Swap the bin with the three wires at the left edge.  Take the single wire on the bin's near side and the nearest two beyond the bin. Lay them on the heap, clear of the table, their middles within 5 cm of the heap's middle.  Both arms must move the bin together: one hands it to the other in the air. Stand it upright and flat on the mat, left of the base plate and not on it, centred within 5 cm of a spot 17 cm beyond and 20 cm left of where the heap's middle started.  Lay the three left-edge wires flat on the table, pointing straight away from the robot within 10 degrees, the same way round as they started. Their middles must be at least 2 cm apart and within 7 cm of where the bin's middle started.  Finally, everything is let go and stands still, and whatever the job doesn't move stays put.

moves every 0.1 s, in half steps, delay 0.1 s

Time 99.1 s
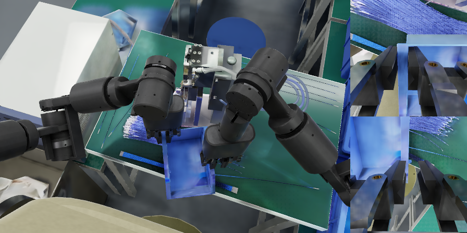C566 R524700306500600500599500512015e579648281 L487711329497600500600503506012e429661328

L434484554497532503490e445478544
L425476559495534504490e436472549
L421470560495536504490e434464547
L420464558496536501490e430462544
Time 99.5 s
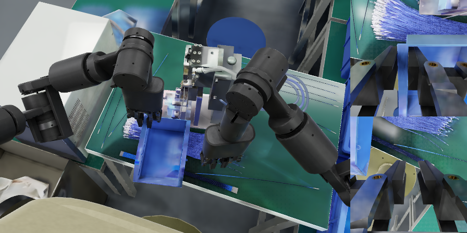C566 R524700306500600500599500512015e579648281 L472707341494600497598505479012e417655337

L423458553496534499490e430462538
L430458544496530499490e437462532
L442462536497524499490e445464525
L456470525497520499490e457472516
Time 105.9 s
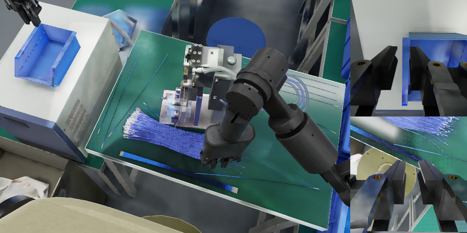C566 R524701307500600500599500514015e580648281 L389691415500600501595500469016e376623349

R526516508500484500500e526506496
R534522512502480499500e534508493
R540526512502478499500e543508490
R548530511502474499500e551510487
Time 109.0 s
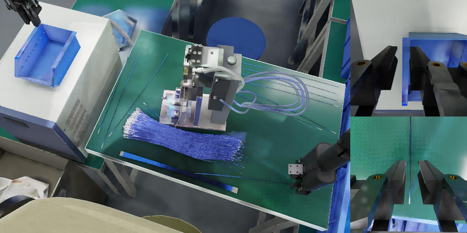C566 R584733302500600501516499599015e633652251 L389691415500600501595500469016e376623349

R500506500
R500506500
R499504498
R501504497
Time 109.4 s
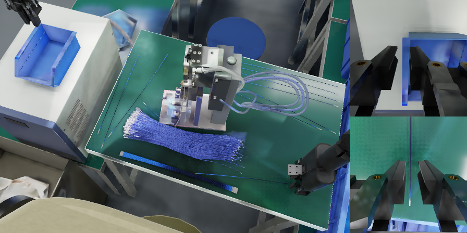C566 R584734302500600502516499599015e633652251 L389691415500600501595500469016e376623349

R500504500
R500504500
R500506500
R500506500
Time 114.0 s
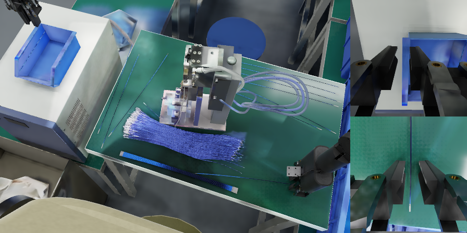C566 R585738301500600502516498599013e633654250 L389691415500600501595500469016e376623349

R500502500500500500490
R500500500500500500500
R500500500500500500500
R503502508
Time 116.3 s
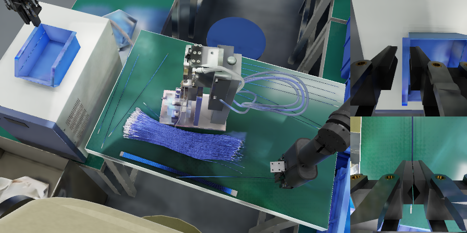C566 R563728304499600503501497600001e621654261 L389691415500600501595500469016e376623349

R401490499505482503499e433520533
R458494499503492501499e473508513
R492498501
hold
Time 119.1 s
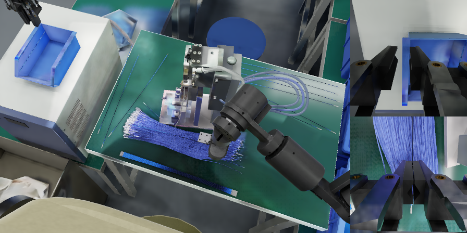C566 R529730328507597523531476592002e582659275 L389691415500600501595500469016e376623349

R500500500500500500508
hold
hold
hold
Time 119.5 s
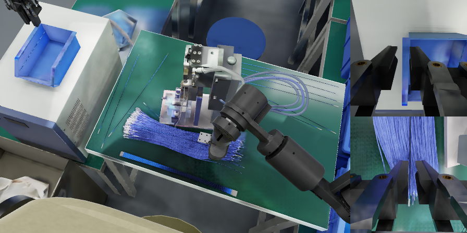C566 R529730328507597523531476592009e582659275 L389691415500600501595500469016e376623349

R500488500500500500540
R500476500500500500540
R500472500500500500540
R501482502500500500538
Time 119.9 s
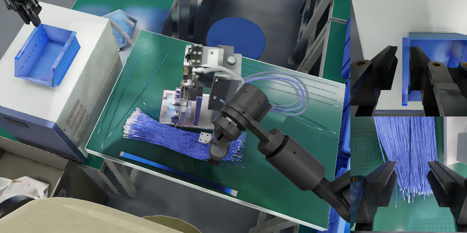C566 R529728327508597522531476592045e582659276 L389691415500600501595500469016e376623349

R501494502500500500527
R500500500500500500515
hold
hold
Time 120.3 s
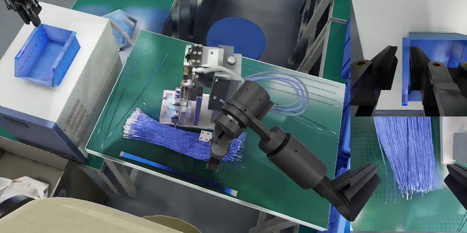C566 R529726327508597523531476592076e583658276 L389691415500600501595500469016e376623349

hold
R504502492497506505500e507506496
R519508468489524516500e532524483
R544510448478544530500e564542464
R568508431473558539500e590558441
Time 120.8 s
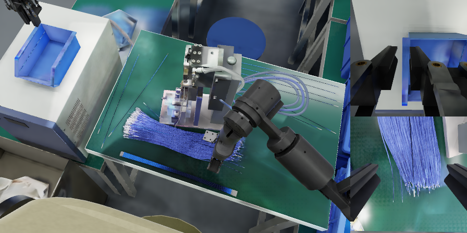C566 R533727322499599514549488586076e590662271 L389691415500600501595500469016e376623349

R594500427473568540500e606560420
R616492425476572535500e612554406
R629486425479568526500e604540400
R622484430484556516500e589524407
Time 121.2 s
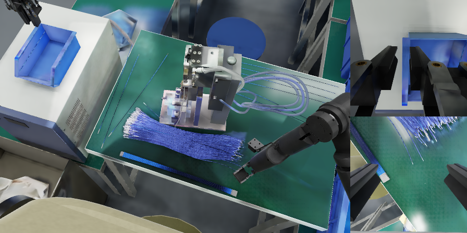C566 R551725308478598504582516555076e608672257 L389691415500600501595500469016e376623349

R601488443490542508500e570510424
R563492462494524502500e541504453
R524498484498508501500e515500482
R506500498
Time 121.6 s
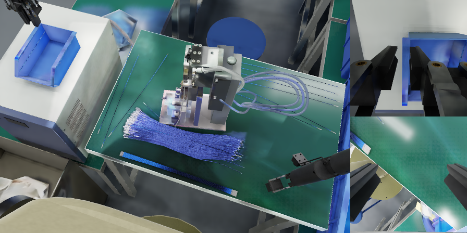C566 R570722298474597504592523530076e621675243 L389691415500600501595500469016e376623349

hold
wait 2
R501500508500502500500e497498505
R507502534502508499500e494496513
R514506567504514501500e489492523
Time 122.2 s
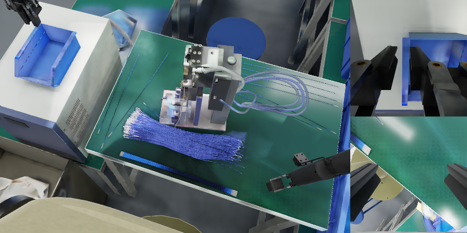C566 R570723300474596504593524528076e621674245 L389691415500600501595500469016e376623349

R523508594506518500500e484488533
R533512611508522497500e478484541
R542516621507524496500e476480548
R551520622506524494500e473476551
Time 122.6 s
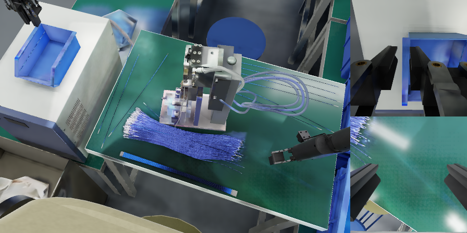C566 R577726323477596513597522514076e617672252 L389691415500600501595500469016e376623349

R557524614505522490500e469472552
R561528600503520489500e468470551
R562530585502516487500e470468548
R558530567499514485500e470468544
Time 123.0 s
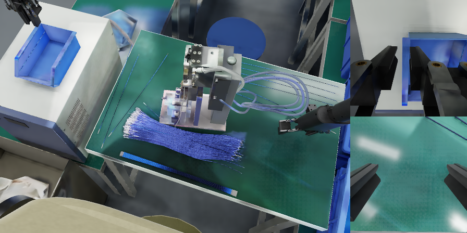C566 R590733344487598518599513500076e611666262 L389691415500600501595500469016e376623349

R551526551497510486500e473470539
R540522537498506488500e477474531
R529516524499504490500e484482520
R517508513500502494500e491488511
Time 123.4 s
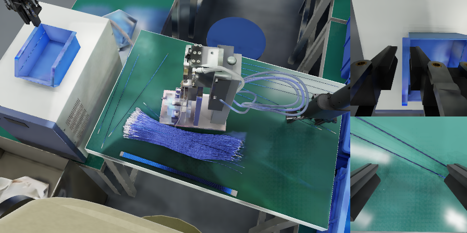C566 R599738353497599517600504494076e607661268 L389691415500600501595500469016e376623349

R506502504e497496505
hold
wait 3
R499508496
R497514492
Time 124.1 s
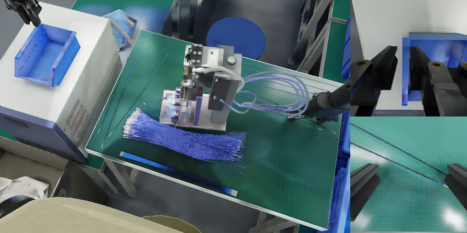C566 R600738353498598518600503494076e606660269 L389691415500600501595500469016e376623349

R497514492500498500500
R498512494
R499510498
R500510500
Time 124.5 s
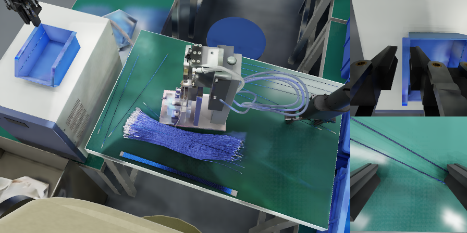C566 R599740353498598518600503495076e606662268 L389691415500600501595500469016e376623349

R500506500
hold
R494502489
R489502480498502501500
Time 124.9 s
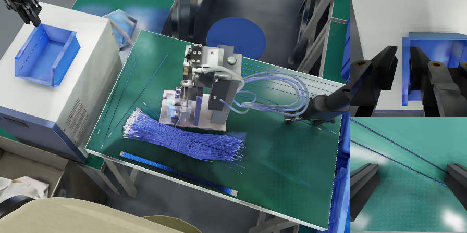C566 R599741353498598519600502496076e606663267 L389691415500600501595500469016e376623349

R488502477498504501500
R490500482
R489496480500502500500
R489490478500504500500
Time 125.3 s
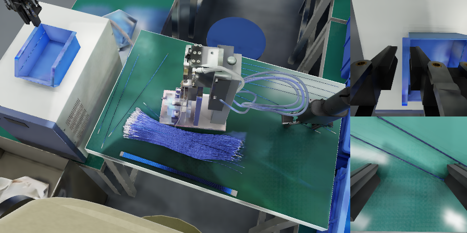C566 R596740349498598518600503494076e607665265 L389691415500600501595500469016e376623349

R490490482
R495484491500502500460
R499476498500500500460
R502472499500500500460
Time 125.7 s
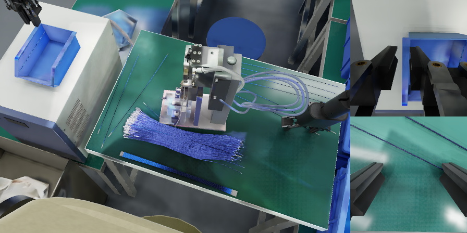C566 R595738345499599517600503492048e608666263 L389691415500600501595500469016e376623349

R500472500500500500471
R500482500500500500490
R500494500
hold
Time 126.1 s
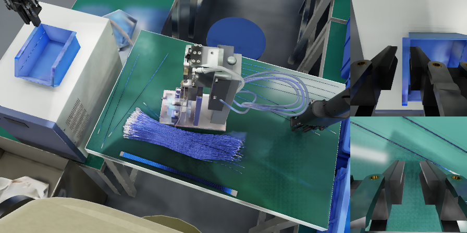C566 R595734345499599517600502492019e609665264 L389691415500600501595500469016e376623349

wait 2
R500500500500498500500e499498503
R501502504499492498500e497496505
R502502506497486497500e493490511
R501500510497478497500e491486516
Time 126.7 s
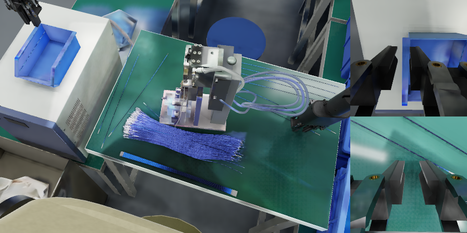C566 R596734345499599516600502496019e608665264 L389691415500600501595500469016e376623349

R500500513497472497500e491484518
R500500513496468495500e488480521
R500498513496464493500e486478521
R500500513496462493500e485474524
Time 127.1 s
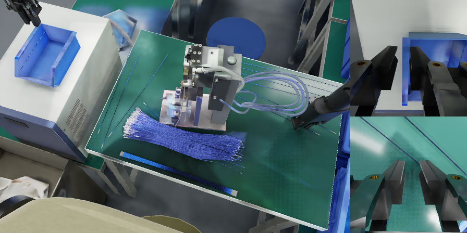C566 R596735348499599513598498522019e606660269 L389691415500600501595500469016e376623349

R500500513494458496500e485472524
R499498511494456496500e483470525
R499498509494458496500e482472523
R498498507494458496500e482470523
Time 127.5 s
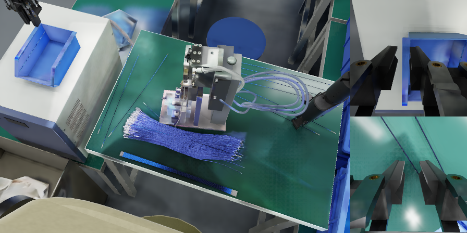C566 R597735349499600508585496552019e603655273 L389691415500600501595500469016e376623349

R497498505494458496500e482470521
R499498503494460496500e483472518
R498498501494464496500e484474516
R498496501495470497500e485478513
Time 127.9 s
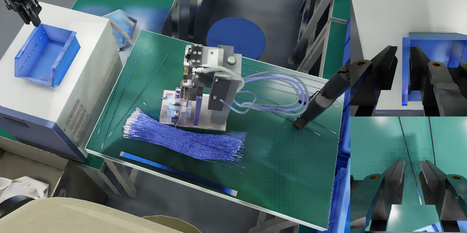C566 R596735350500600504568497573019e600650277 L389691415500600501595500469016e376623349

R498496501496476499500e489482510
R497498499497482499500e492486507
R498498501499490498500e497494503
Re499496503
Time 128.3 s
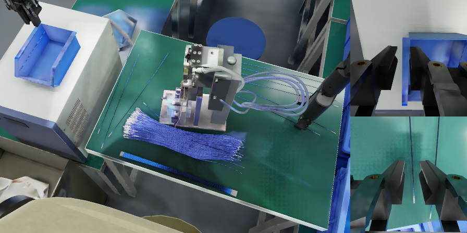C566 R596734349501600501555498584019e598646279 L389691415500600501595500469016e376623349

hold
hold
hold
hold
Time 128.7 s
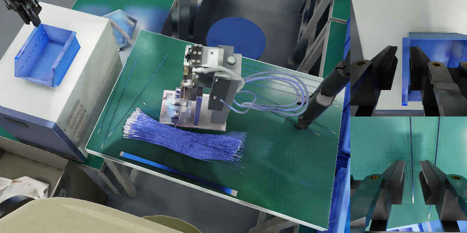C566 R597734350502600501555498584019e598646279 L389691415500600501595500469016e376623349

R500510500500494500500
R500518500500492500500
R500512500
R500508500500498500500
R500510500500496500500
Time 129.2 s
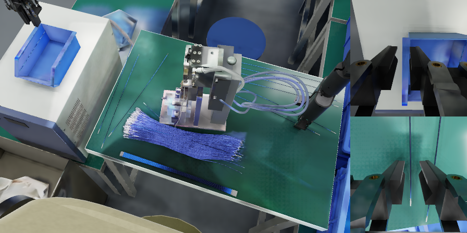C566 R597736350502600502551498586019e597646279 L389691415500600501595500469016e376623349

R500510500
R498508501
R498506501
R500506500
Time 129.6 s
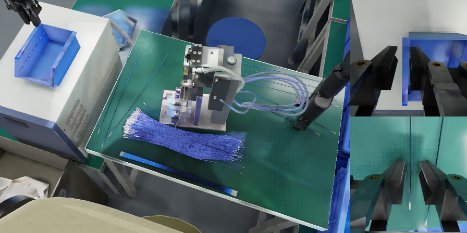C566 R597738350502600502550498586019e597646279 L389691415500600501595500469016e376623349

R499504498
hold
R500500500500500500481
R500500500500500500481
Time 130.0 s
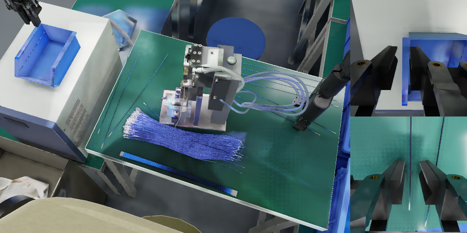C566 R596738350501600501549498587009e597646279 L389691415500600501595500469016e376623349

R501500502500502500491
hold
hold
hold
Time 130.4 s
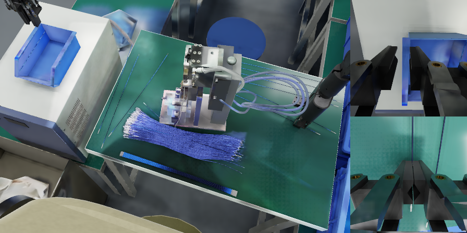C566 R596738350501600502550498586001e597646279 L389691415500600501595500469016e376623349

R500488500
R500476500
R500480500
R500480500497500503499
R500474500
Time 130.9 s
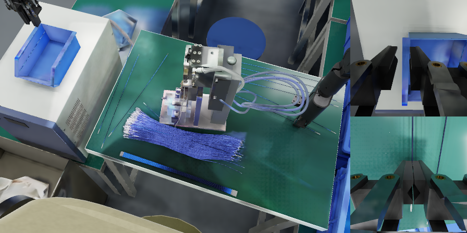C566 R595735350501600500550499587001e597646279 L389691415500600501595500469016e376623349

R499480503
R500494500
hold
hold
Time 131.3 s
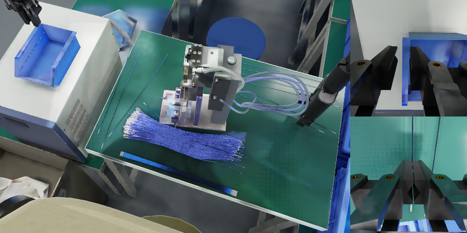C566 R597732350501600500550500587001e598643280 L389691415500600501595500469016e376623349

hold
R501500497499502503499e504500499
R506498492500506506499e518510492
R513496483502510512499e541524478
R524494471501516516499e558534466
R529492454500518519499e569538454
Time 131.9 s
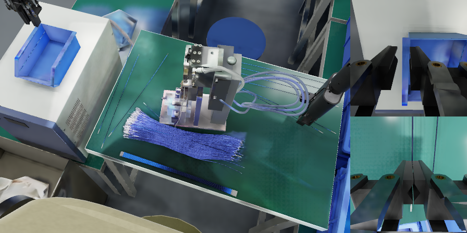C566 R598731347492600501556503583001e605647275 L389691415500600501595500469016e376623349

R531486441500516519499e578540442
R534484423497514518499e580540431
R532480407495512516499e580536423
R531478391492508515499e579530415
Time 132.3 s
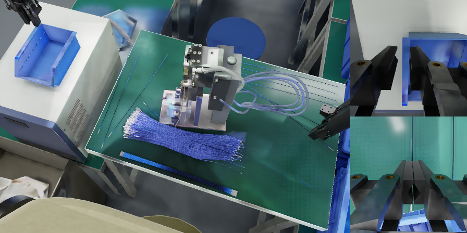C566 R604727332479598501564513576001e620655262 L389691415500600501595500469016e376623349

R527478377491502511499e574522412
R521478373489498506499e564514413
R516480377489496504499e554506423
R512482391488496502499e542502436
